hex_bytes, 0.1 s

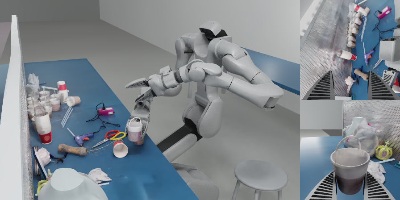R -76 684 1382, -18 30 -94, -98 -6 17, 66. L -82 491 1435, -85 42 31, 51 82 26, 84. Base. Camera 818, 0 34 94, 100 0 0

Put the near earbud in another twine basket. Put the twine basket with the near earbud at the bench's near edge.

7DF75983280A7EF80F79F8008008008008008004A0800800800
